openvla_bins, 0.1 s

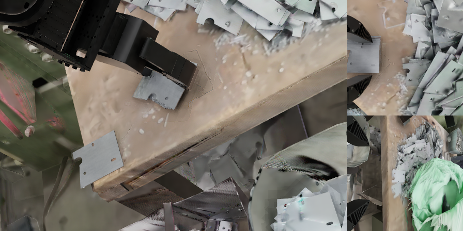R 221 -28 620, 7 -43 90, 86 -44 -28, 94. L -5 -54 887, 51 28 81, 77 27 -58, 64. Camera 702, -45 -39 -80

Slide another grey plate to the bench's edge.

128 128 128 128 128 128 255 129 128 127 127 130 128 125
